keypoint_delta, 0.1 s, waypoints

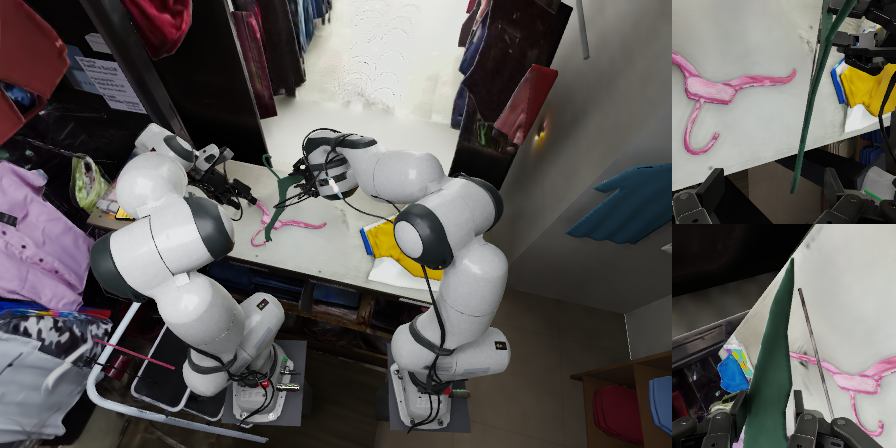R -152 993 741, -70 63 35, 34 71 -61, 41. L -290 964 622, 62 77 -14, 75 -63 -19, 85. Camera 1184, -1 87 50, 100 1 0

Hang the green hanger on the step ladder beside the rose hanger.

R508496486514530475488473523 L542493497494504496503497506
